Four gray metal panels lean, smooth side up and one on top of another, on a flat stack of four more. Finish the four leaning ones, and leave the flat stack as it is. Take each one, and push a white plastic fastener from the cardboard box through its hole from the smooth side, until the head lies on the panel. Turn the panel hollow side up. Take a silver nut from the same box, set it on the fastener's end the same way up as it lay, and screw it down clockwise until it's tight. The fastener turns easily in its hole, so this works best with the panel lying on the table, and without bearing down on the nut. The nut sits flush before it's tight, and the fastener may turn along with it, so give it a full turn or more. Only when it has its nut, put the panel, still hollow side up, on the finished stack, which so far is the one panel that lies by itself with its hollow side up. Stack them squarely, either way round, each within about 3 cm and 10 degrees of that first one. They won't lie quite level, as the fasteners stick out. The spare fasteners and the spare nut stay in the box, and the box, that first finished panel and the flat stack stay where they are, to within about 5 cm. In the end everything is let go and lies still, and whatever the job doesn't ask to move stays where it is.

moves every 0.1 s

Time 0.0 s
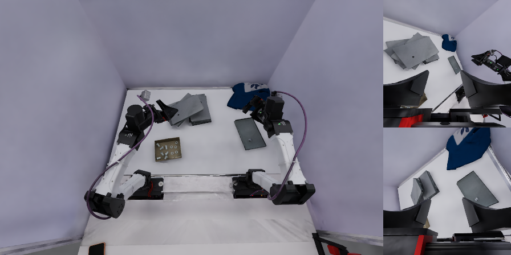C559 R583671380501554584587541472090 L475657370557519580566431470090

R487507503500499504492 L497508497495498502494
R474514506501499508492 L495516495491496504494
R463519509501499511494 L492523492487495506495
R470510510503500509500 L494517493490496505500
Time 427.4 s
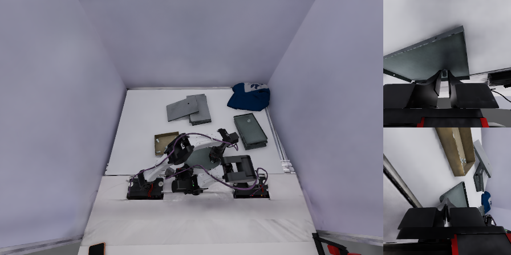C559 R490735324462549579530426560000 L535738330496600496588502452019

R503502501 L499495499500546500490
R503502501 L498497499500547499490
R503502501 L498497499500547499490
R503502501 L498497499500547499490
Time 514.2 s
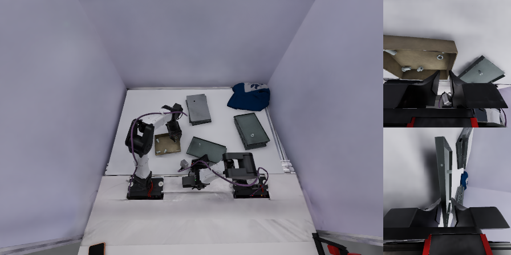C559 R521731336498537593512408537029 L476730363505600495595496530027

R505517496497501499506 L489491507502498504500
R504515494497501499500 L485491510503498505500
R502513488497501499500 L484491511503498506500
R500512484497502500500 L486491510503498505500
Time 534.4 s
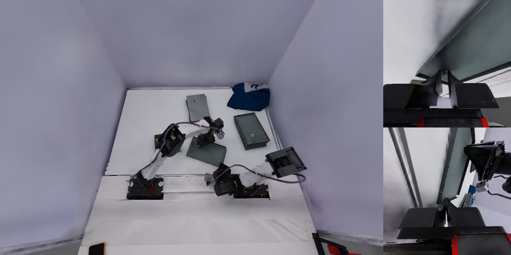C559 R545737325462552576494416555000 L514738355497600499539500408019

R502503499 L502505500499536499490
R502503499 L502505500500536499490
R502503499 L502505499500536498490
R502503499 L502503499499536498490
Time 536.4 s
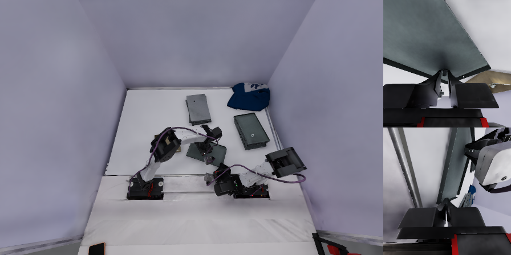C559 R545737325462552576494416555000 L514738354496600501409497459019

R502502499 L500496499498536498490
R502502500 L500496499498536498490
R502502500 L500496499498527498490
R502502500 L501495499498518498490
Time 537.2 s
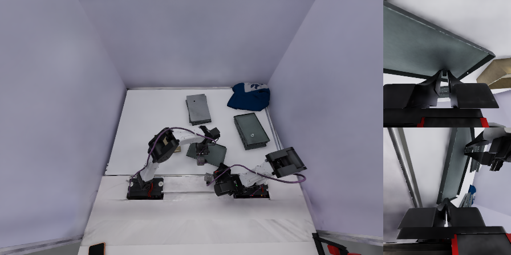C559 R545737325462552576495416555000 L513738354495600501401495490019

R502502500
R502502499
R501502499
R502502500
R502502500
R502502500
R501502499
R501502499
R501502499
R502502500
R502502500 L500499500500500500526
R502502500 L500499500500500500526
R502502500 L500493501499500498524
R501502499 L500488503498500496500
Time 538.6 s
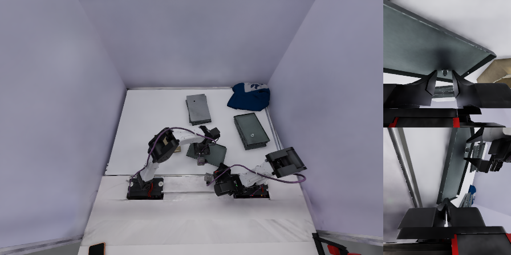C559 R545737325462552576495416555000 L514738354496600501401496490043

R501502499 L500489503498478496500
R501502499 L500489503499455496500
R502502500 L502488502500435497500
R502502500 L501493502499424498500
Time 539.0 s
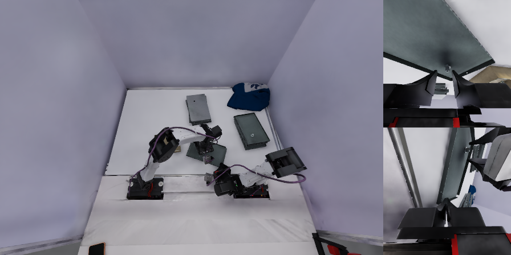C559 R545737325462552576495416555000 L516735356500600502410501456043

R502502500 L495499499497418500500
R502502499 L491501497496416501500
R501502499 L492499496496415500500
R502502500 L493497497497414500500
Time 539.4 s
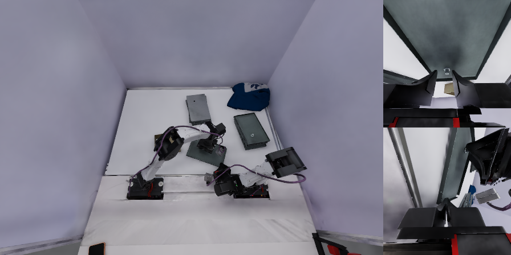C559 R545737325462552576495416555000 L516736355499600502463501407043

R502502500 L493497499497413500500
R502502500 L494497498497413500500
R501502499 L496498498498413500500
R501502499 L497497497498413500500
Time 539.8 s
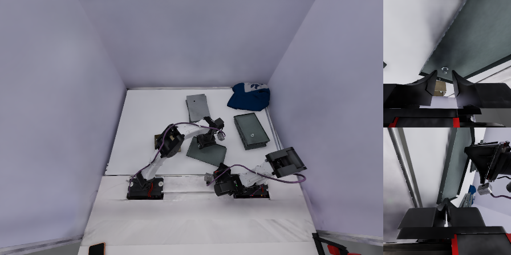C559 R545737325462552576495416555000 L514736355498600500541501409043

R502502500 L500497499499414499500
R502502500 L501497500499414499500
R502502500 L501497501499414499500
R501502499 L499497500499414499500
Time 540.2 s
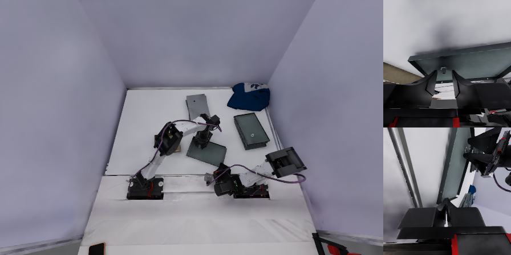C559 R545737325461552576495416555000 L513738354496600498593503464043

R501502499 L500494503500436499500
R501502499 L504488510503458497500
R502502500 L506490512504478496500
R502502500 L504492511504488496500
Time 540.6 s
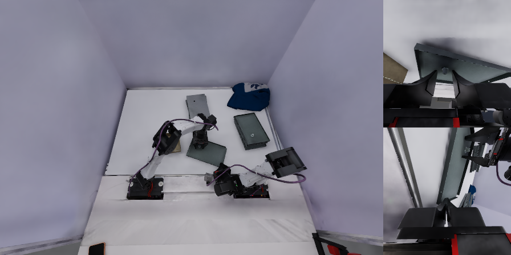C559 R545737325461552576495416555000 L513738353495600495600505503043

R502502500 L504492510504492496500
R502502500 L503491510503494496500
R501502499 L503491510504495496500
R501502499 L503491511504495496500
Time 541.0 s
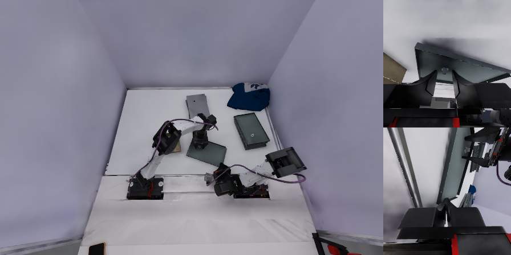C559 R545737325461552576495416555000 L513738353495600495600505506043

R501502499 L502492511504495496500
R502502500 L502492510503496497500
R502502500 L500492507502498498500
R502502500 L500493502
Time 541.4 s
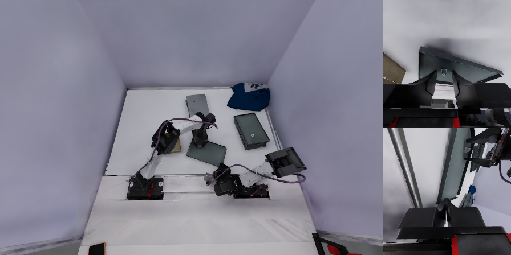C559 R545737325461552576495416555000 L514737356499600498599502510043

R502502500 L500495499
R502502500 L500497499
R501502499 L500498499
R501502499 L500498499
R501502499 L500498499
R502502500
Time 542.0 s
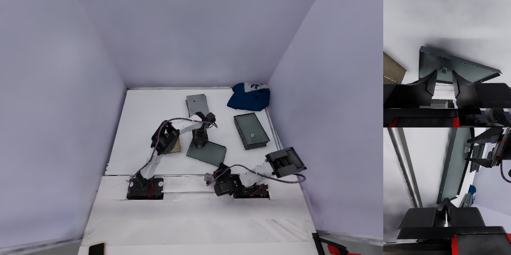C559 R545737325461552576495416555000 L514736356499600498599501510043

R502502500
R502502500
R502502499
R501502499
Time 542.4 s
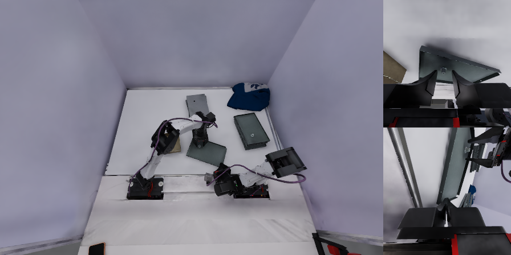C559 R545737325461552576495416555000 L514736356499600498599501510043

R501502500
R502502500 L498503500
R502502500 L497505500500500501500
R501502499 L498508500499500501491
R502502499 L498511499499500502491
R502502500 L498513499498500503493
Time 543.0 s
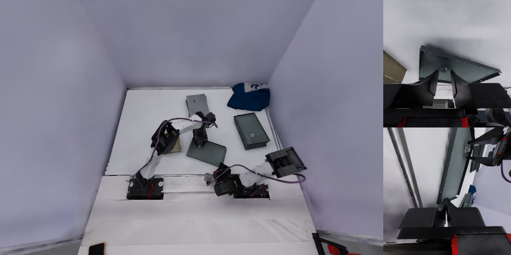C559 R545737325461552576495416555000 L514736356499600498599501510035

R502502500 L498513499498500502500
R502502500 L498513499
R501502499 L498513499498500502500
R502502499 L498513498498500503500
R501502499 L498513498498500503500
R502502500 L498513499498500502500
R502502500 L498513499
R502502500 L498511499
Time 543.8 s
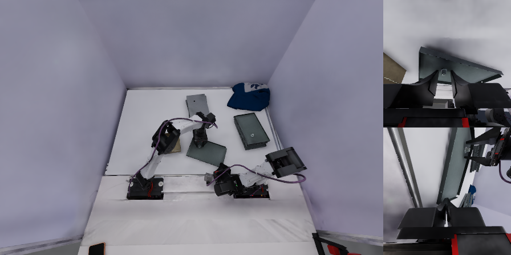C559 R545737325461552576495416555000 L514738356498600497599503510035

R502502500 L498507499
R501502499 L499503499
R502502499 L499503499
R502502499 L499503501500500501493
R502502500 L499503502500500501493
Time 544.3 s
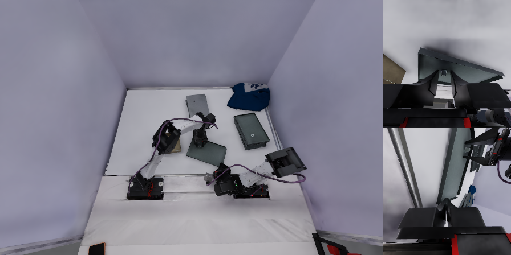C559 R545737325461552576495416555000 L514738356498600496599503510032

R502502500 L498502502500500501467
R502502500 L498502502500500501470
R502502500 L498502502500500501481
R502502499 L499502502500500501483
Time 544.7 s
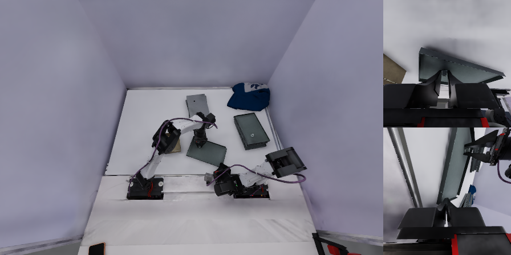C559 R545737325461552576495416555000 L514738356497600496599503510018

R502502499 L499502502500500501483
R502502500 L499502502500500501483
R502502500 L499501502
R502502500 L499501502
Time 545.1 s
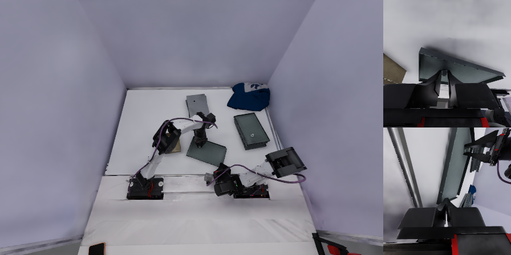C559 R545737325461552576495416555000 L514738356497600496599504510018

R502502499 L500500502500508500490
R502502500 L501500502500517500490
R502502500 L501499502500524499490
R502502500 L501499502501528499490
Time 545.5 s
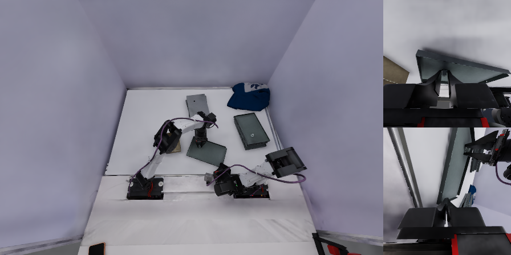C559 R545737325461552576495416555000 L514738356497600494600503498018

R501502499 L502499501502531499490
R501502499 L501499501502532500490
R502502500 L501498502502533500490
R502502500 L500498503502533500490
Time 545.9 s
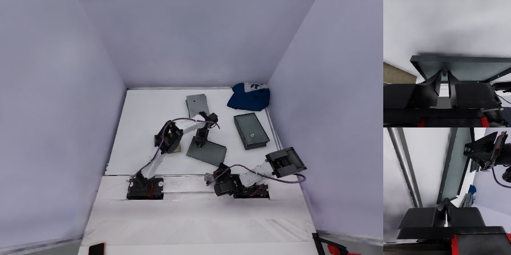C559 R545737325461552576495416555000 L514738356497600493596501472018

R502502500 L500497502502534500490
R502502499 L501497502502534499490
R502502499 L501497502502535499490
R502502500 L501497501502535499490
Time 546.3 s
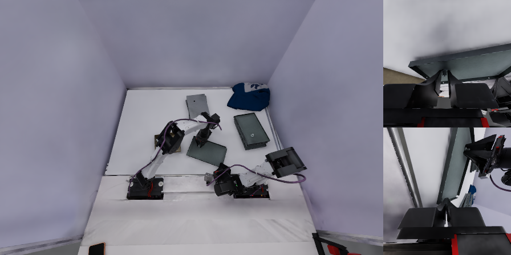C559 R545737325461552576495416555000 L515738356497600494585499447018

R502502500 L501497501502535500490
R502502500 L501496500502536500490
R502502500 L501497500502536500490
R502502500 L501497500502536499490
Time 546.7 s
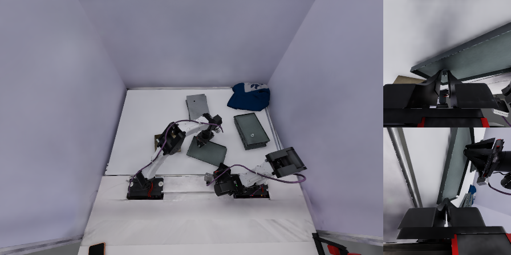C559 R545737325461552576495416555000 L515738356497600495566498425018

R502502499 L501497500501535499490
R502502499 L501496499501535499490
R502502499 L501496499501536499490
R502502500 L501495498501536499490
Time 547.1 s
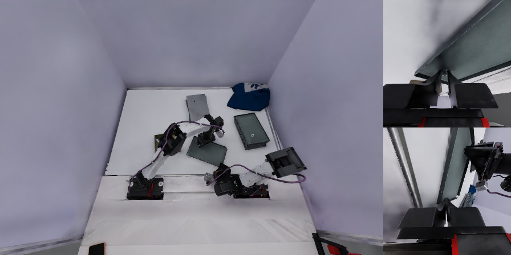C559 R545737325461552576495416555000 L515738356496600495543497410018

R502502500 L501494498501536499490
R502502500 L500493497501536499490
R502502500 L500493497501535498490
R502502500 L500492497501535498490
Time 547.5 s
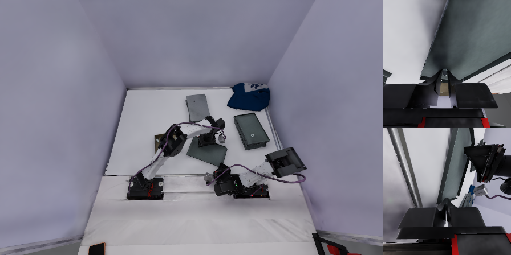C559 R545737325461552576495416555000 L515738356495600495514496401018

R502502500 L500491496500535498490
R502502499 L500490496500534498490
R502502499 L500490496500534498490
R502502499 L500490495500534497490
